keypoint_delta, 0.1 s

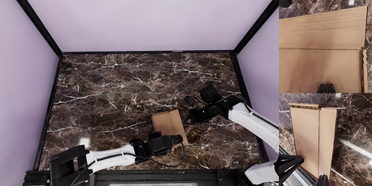R 219 801 214, -56 82 -11, 81 57 17, 2. L 117 842 142, 51 76 40, 27 30 -92, 3. Camera 908, -1 91 42, 100 1 0

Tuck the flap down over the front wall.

R468499493526519506521510504 L493492481464509525469501523
